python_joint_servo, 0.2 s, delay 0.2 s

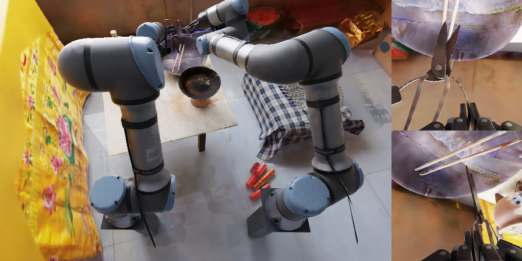R joints -64 -134 -72 -18 122 161, 783 96 207, 30 75 -59, -88 46 13, 8. L joints -86 -117 -105 8 84 -189, 768 197 212, 82 -5 -56, -6 98 -18, 8. Camera -182 25 918, 50 1 -87, 2 -100 -1
right.servo_j([-1.110, -2.345, -1.260, -0.308, 2.131, 2.816])
right.gripper.move(0.008)
left.servo_j([-1.500, -2.039, -1.840, 0.137, 1.462, -3.293])
left.gripper.move(0.008)

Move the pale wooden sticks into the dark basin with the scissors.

right.servo_j([-1.111, -2.315, -1.240, -0.355, 2.134, 2.818])
right.gripper.move(0.000)
left.servo_j([-1.498, -2.001, -1.819, 0.082, 1.462, -3.294])
left.gripper.move(0.000)
